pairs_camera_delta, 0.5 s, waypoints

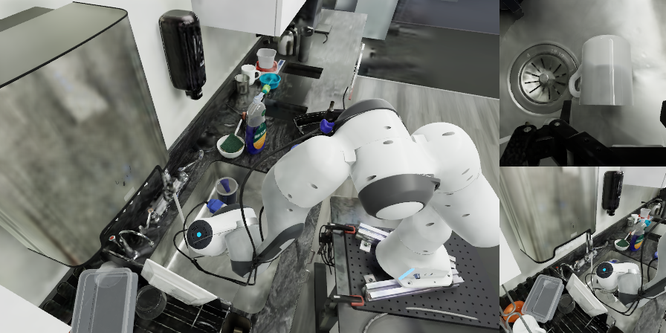R -66 276 991, 15 33 93, 83 47 -30, 86. Camera 867, 0 -69 -73

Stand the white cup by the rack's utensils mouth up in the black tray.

position x=+6 y=+32 z=+67 rotation rx=-1.8 ry=+2.7 rz=-2.1 grip=-1
